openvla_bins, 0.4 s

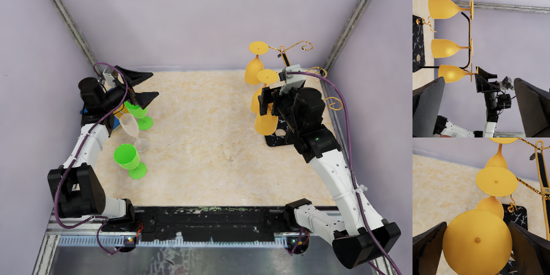R 212 -141 784, -25 -74 63, 96 -26 8, 75. L -189 -180 825, 73 -60 34, -3 -53 -85, 86. Camera 954, -3 -48 -87

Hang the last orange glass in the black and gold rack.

126 138 124 128 129 129 184 128 128 128 128 128 128 255
